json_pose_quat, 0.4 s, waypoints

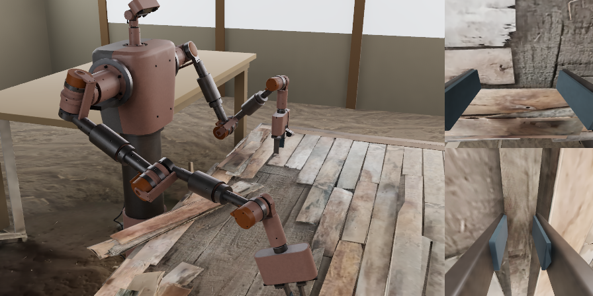R 741 -539 17, 34 0 -94, 94 1 34, 24. L 447 403 89, -2 -2 -100, -2 -100 2, 78. Camera 943 -1679 864, -32 88 -34, 94 34 0
{"right": {"position": [0.741, -0.539, 0.017], "rotation": [0.123, 0.692, 0.701, 0.123], "gripper": 0.024}, "left": {"position": [0.447, 0.403, 0.089], "rotation": [0.010, 1.000, -0.009, -0.009], "gripper": 0.078}}

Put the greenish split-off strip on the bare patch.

{"right": {"position": [0.742, -0.539, 0.009], "rotation": [0.123, 0.693, 0.700, 0.122], "gripper": 0.000}}
